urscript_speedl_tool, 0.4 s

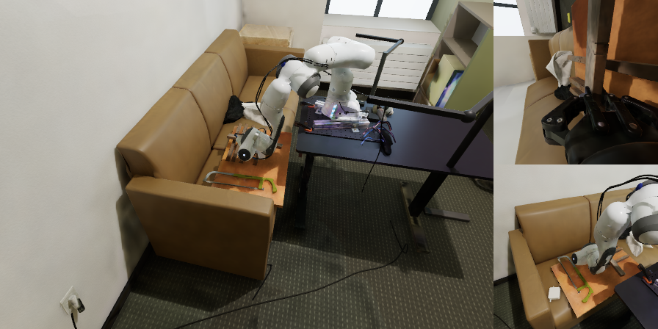R 43 1075 1369, 16 44 88, -15 89 -42, 23. Camera 1197, 0 68 73, 100 0 0

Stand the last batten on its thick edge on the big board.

speedl(in_tool([-0.001, 0.001, -0.001, 0.00, 0.00, 0.00]), a=5)
rq_move(254)
